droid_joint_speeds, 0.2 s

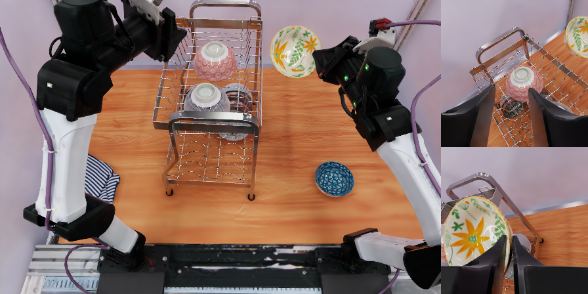R joints 18 68 76 -10 5 29, 383 -179 421, 97 22 -5, 17 -86 -48, 5. L joints -23 87 136 -55 12 14, 325 138 553, 81 -58 -12, -59 -78 -21, 42. Camera -189 30 962, 51 3 -86, 1 -100 -3

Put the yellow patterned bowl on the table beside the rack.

[-0.21, -0.05, -0.19, -0.01, -0.19, -0.04, 1.00, 0.02, 0.00, 0.02, -0.01, 0.02, 0.00, 0.52]
